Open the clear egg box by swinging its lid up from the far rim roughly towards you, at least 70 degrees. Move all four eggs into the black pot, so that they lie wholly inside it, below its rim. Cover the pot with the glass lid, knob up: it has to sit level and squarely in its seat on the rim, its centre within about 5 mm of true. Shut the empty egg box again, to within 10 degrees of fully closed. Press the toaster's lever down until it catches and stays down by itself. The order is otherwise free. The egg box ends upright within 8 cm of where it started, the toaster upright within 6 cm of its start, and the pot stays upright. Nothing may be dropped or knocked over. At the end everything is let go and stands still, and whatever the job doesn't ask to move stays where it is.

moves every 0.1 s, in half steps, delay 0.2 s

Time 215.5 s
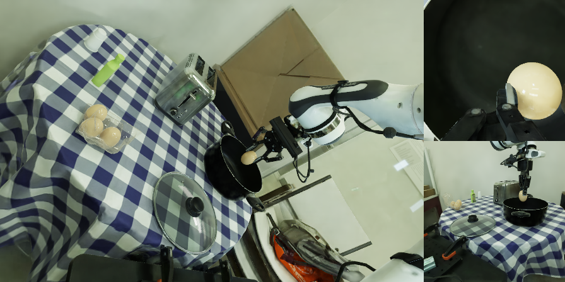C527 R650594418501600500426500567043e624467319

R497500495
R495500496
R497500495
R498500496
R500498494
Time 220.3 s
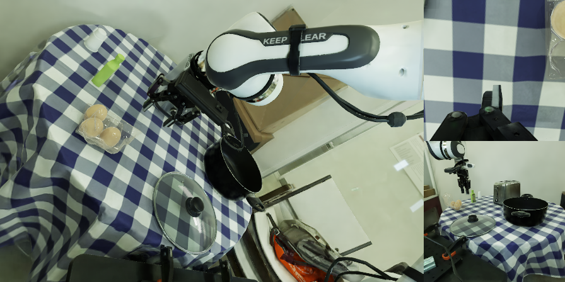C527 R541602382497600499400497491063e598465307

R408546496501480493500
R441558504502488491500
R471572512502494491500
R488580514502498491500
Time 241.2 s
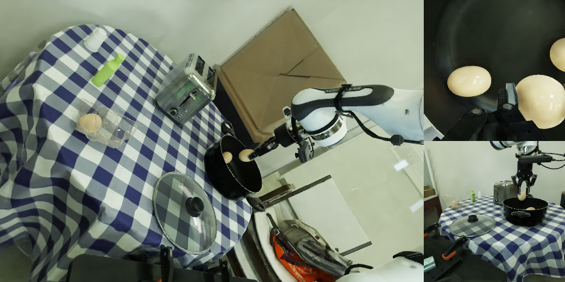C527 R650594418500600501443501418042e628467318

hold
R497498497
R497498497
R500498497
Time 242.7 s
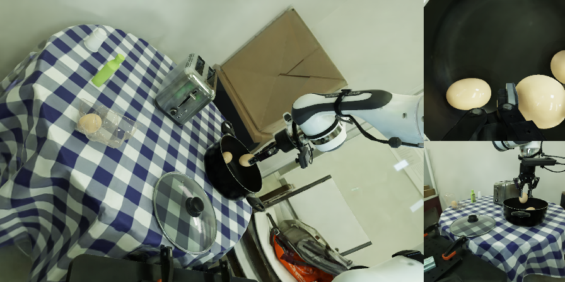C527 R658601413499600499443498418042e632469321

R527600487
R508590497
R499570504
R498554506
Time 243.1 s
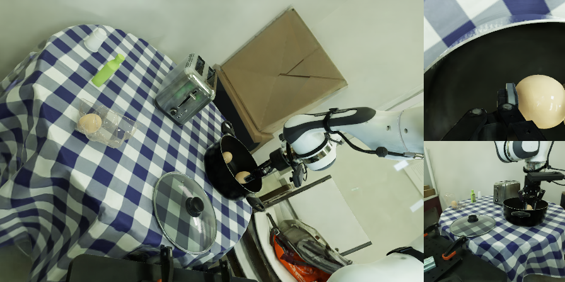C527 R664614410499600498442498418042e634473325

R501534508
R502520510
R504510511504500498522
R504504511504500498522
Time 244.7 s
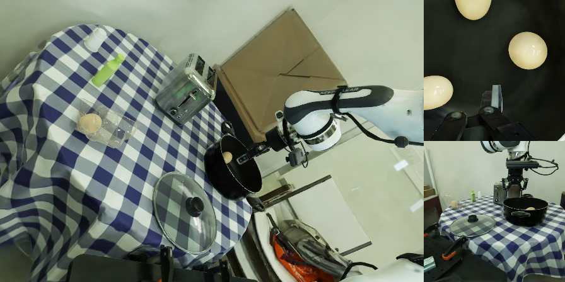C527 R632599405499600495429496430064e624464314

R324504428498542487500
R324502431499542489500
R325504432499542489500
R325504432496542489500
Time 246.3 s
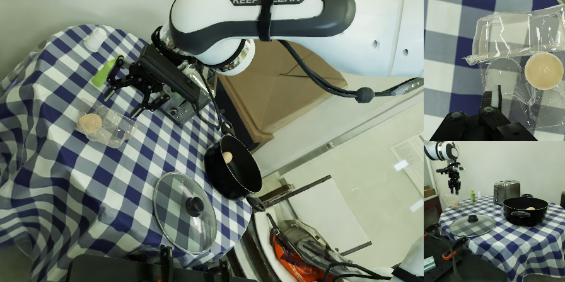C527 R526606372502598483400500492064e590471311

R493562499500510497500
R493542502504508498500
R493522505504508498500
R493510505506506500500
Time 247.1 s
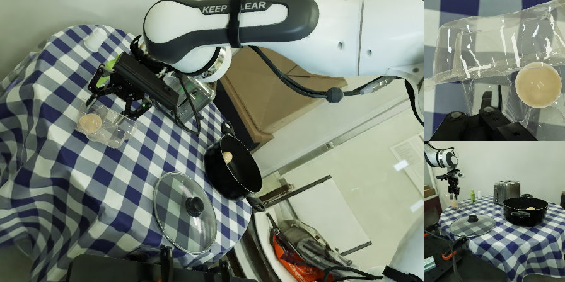C527 R525614371502598482400501495064e586475314

R500506500
R504506501
R507504501
R509500502
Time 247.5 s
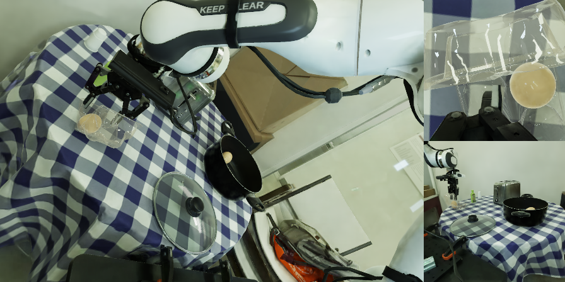C527 R524615371502598482400501497064e585475314

R507498501
R504498501
R503498500
R503498500
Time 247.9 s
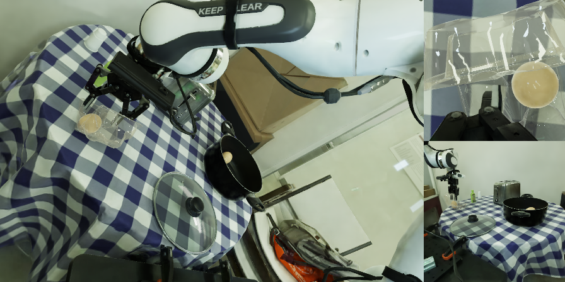C527 R524615371502598483400502497064e585476314

hold
hold
hold
hold
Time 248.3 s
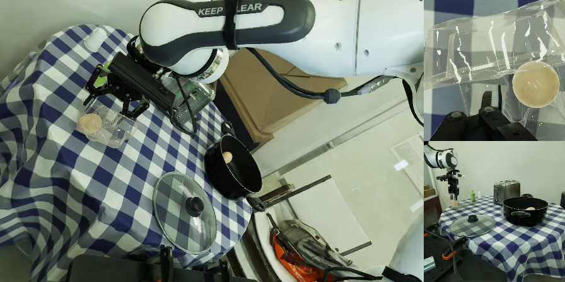C527 R524615371503599483400502497064e585476314

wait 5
R496508502
R489518504
R490526502
R490536502
R492542501
R492544501
R492538501
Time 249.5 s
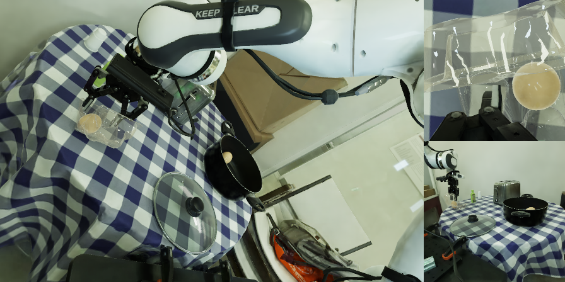C527 R524617371503599483400502496064e584477315

R492530501
R490522502
R489516504
R489512504
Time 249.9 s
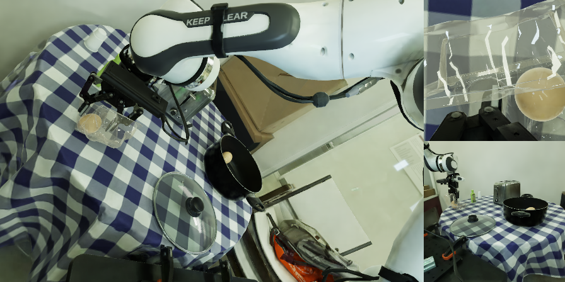C527 R525621371503599483400503496064e583478316

R490510505
R490510505499500502467
R490508505499500502467
R490506505499500502470
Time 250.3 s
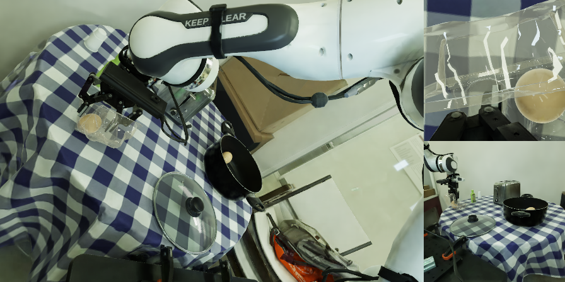C527 R524621371503599483400503496056e583479316

R490504505499500502479
R492500503499500502487
R493498502499500502487
R493484502499500502487
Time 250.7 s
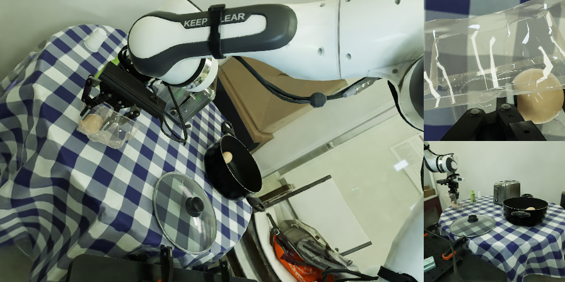C527 R524622371503599483400502496043e583479316

R493470502
R493446505
R496424507
R505398510
R514382512
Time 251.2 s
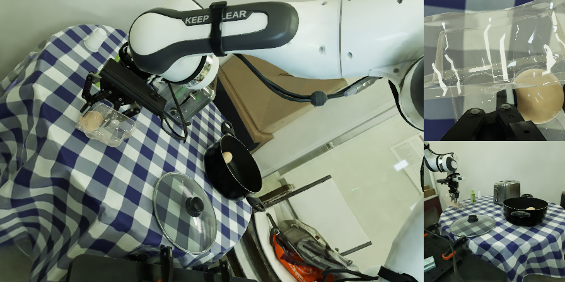C527 R523619372502599484400501496043e584477315

R548392521
R580410527498500499490
R631436538501500498490
R671456541
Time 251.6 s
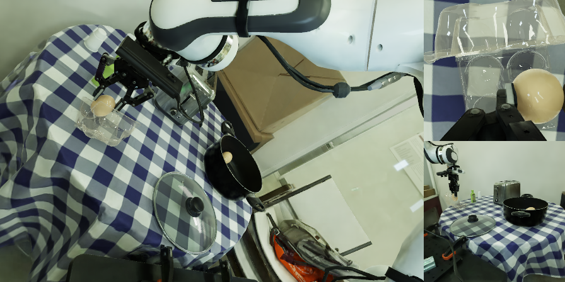C527 R524605377501599485400501498043e588472312

R698466541501494498490
R705468542504494501490
R701466541506492502490
R697466540507492504490
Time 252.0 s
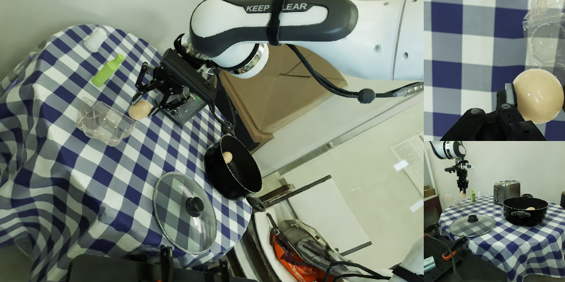C527 R553600388503599487400503500043e598467311

R692466538506492505490
R690466539506492505490
R688468540507492504490
R687468542507492504490
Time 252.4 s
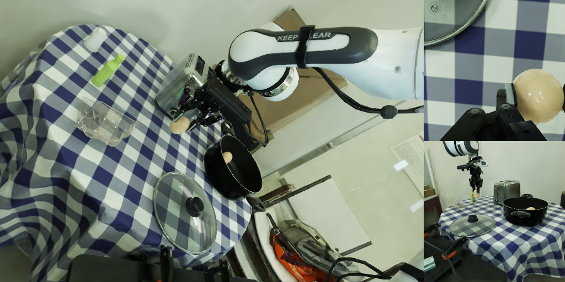C527 R582597397502600490400502500043e608463310

R686470543507492504490
R683472546507492504490
R683472549507492504490
R682472553507492504490
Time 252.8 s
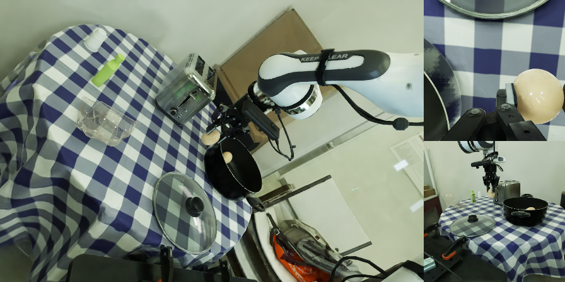C527 R607595404502600494400502500043e615462311

R671472557507492504490
R663476560507492504490
R631490554506492505490
R604502548505494507490
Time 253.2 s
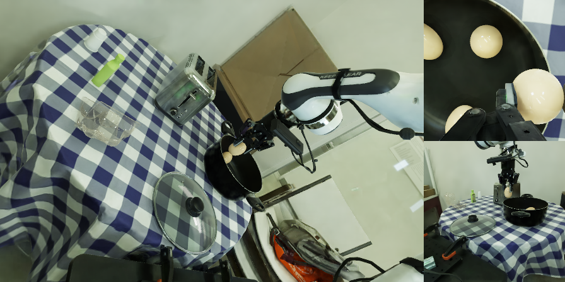C527 R635590412503600498400503499043e621463312

R562522536502494507490
R533538526500494506490
R513534519500494506490
R501524517500494506490
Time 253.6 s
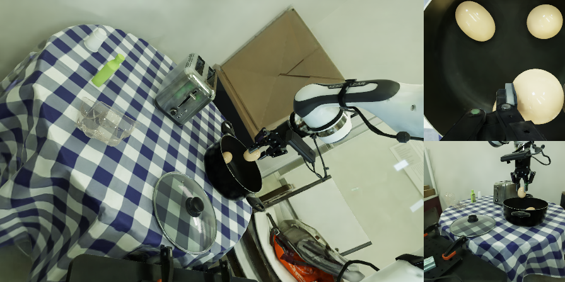C527 R649591416503600500400503499043e625465316

R498510514500494506490
R497500513502496507490
R496496510502496507490
R496496507502496507490
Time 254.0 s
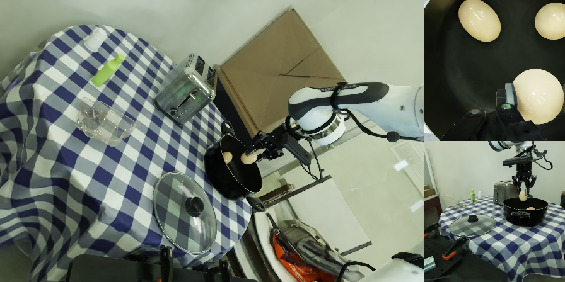C527 R650595417504600499400504498043e625467319

R498498506500496506490
hold
hold
hold
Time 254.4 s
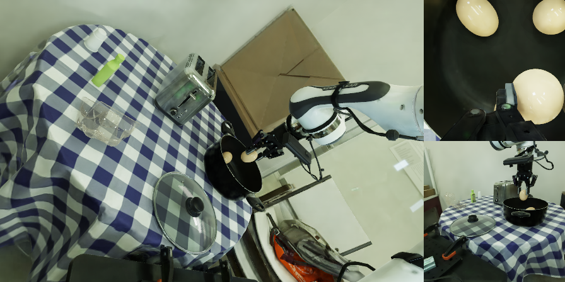C527 R650594418501600501400501497043e625467319

hold
hold
hold
hold
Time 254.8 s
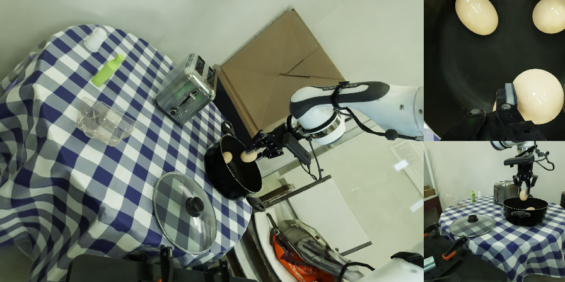C527 R649594418501600500400501496043e625467319

hold
hold
R504534498
R508568497
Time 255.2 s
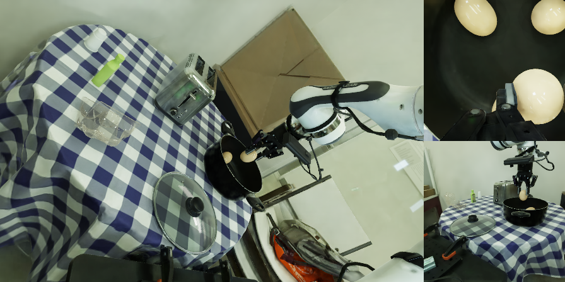C527 R649594418500600500400500496043e625468320

R510602498
R510624501
R509622502
R506610505
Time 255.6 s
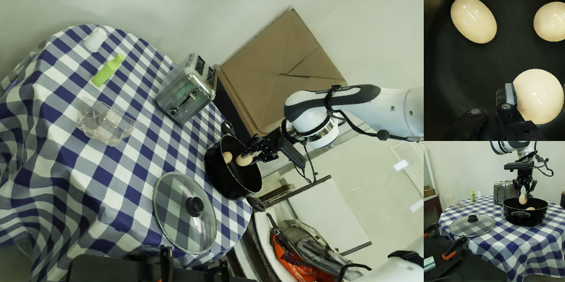C527 R650604417499600498400499497043e625471324

R505582510
R504558514506498500490
R504532514506498500490
R504514514507498498490
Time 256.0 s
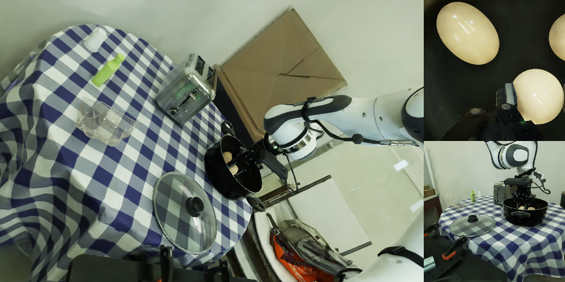C527 R650620416500600497400500497043e626478331

R505502512507500498520
R504498511507500498520
R502464510504500498520
R502434507504498498512
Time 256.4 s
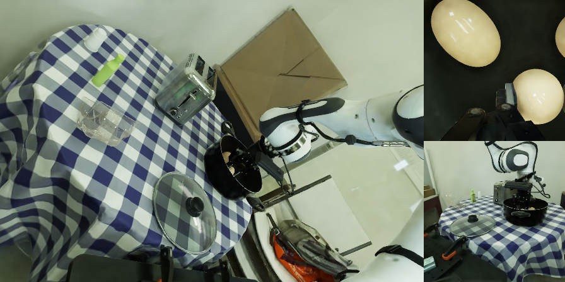C527 R650621417499600498400499497052e626479332

R493402499
R486380485
R452386461500482497509
R422400437500464494509
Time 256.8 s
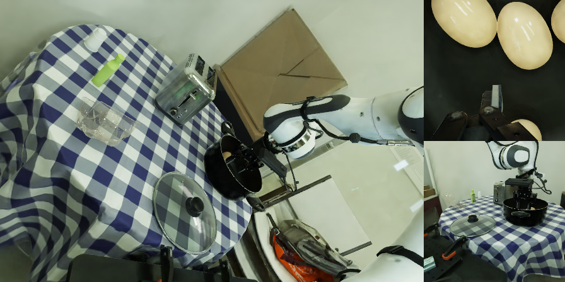C527 R650613420498600501400498497064e625476329

R378428406501444493506
R347450387502432491500
R327460375504426493500
R326462374507424492500
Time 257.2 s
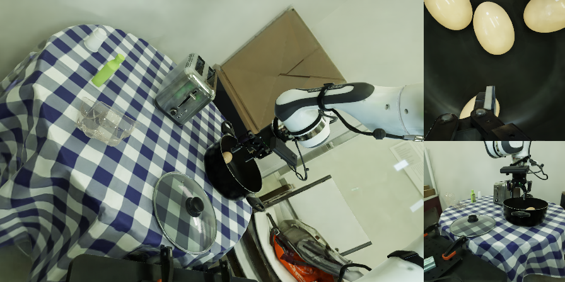C527 R632601413499600501404500471073e622467318

R329462374508422494500
R335460376508422494500
R338460379508422494500
R339460383510422495500
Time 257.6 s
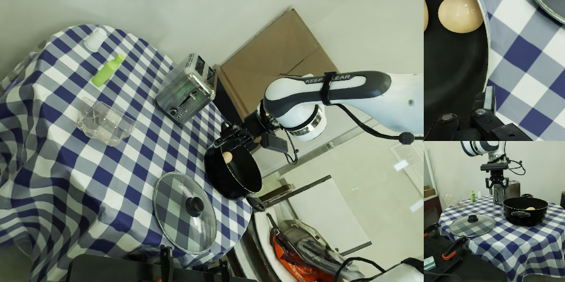C527 R607598400500600502419501441073e618461308

R339462386510422495500
R341464390510422495500
R343466391511422494500
R344468395511422494500
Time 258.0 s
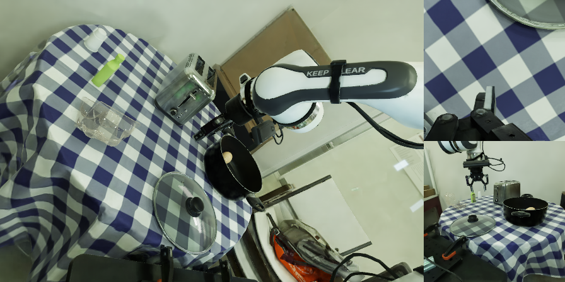C527 R579593386500600504447503415073e614456298

R346468397510422495500
R346468400510422495500
R361472407510428495500
R373472418508432494500
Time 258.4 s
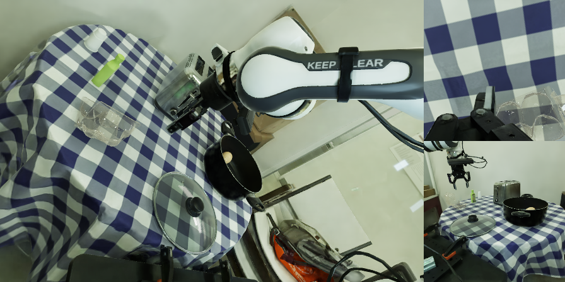C527 R552589371498600507483506402073e611455291

R405486441508446494500
R432500462505458494500
R466528484505474494500
R486552498502484494500
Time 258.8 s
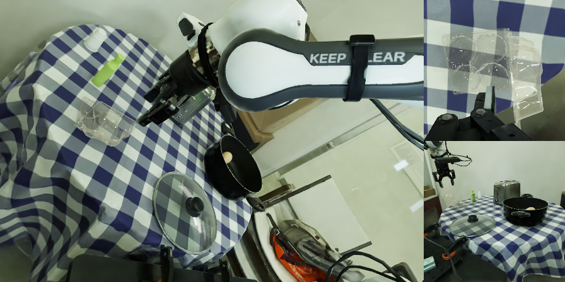C527 R533586359496599509512510401073e607455289

R496548505504492495500
R496536507503494497500
R498520509
R499508510506498500500
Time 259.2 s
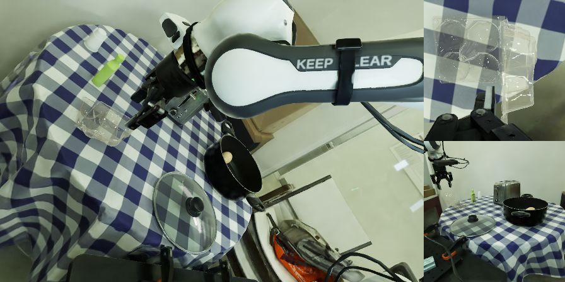C527 R532592358498600508517508402073e605456292

R501502508506498500500
R502502507506498500500
R503504505
R502504501
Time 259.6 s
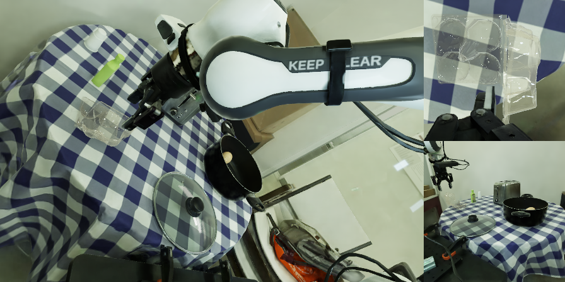C527 R532592359498600509519510402073e604457293

R500504497
R500504494
R500502494
R501500496
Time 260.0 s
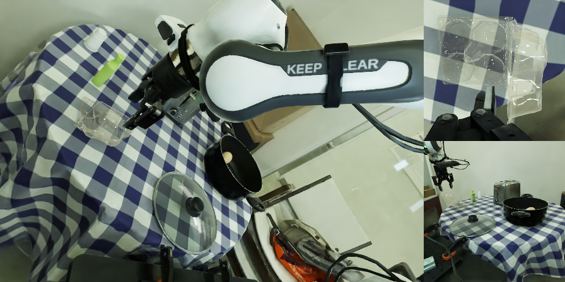C527 R531593360498599510519510402073e604457293

R503500497
R504500498
R504500498
hold
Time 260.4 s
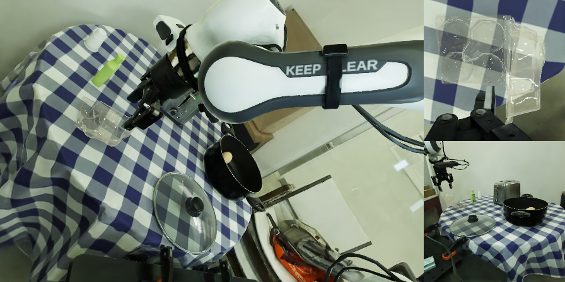C527 R531593359498599510518510402073e604457293

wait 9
R498514506506502500500
R494532510508504499500
R492548512510504501500
R489560512506504502500
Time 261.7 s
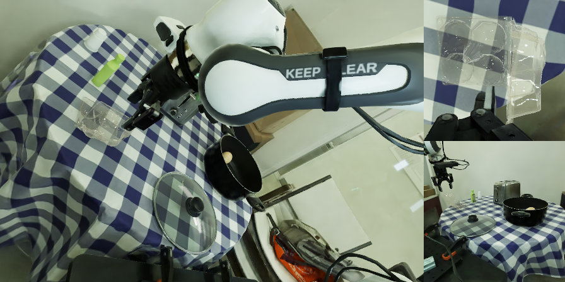C527 R532593360498599513518513402073e603457294

R488564511
R489562512
R491550511
R491538511
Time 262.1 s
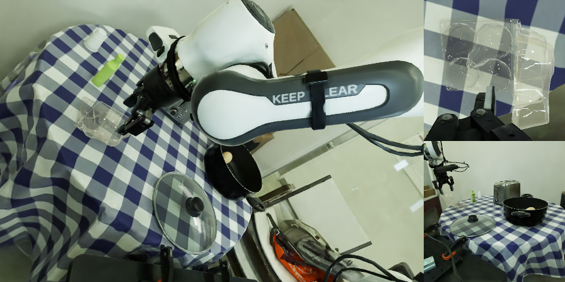C527 R532600361497599516516516403073e601459297

R489526509
R491518508
R491514508500502500460
R491512508500502500460
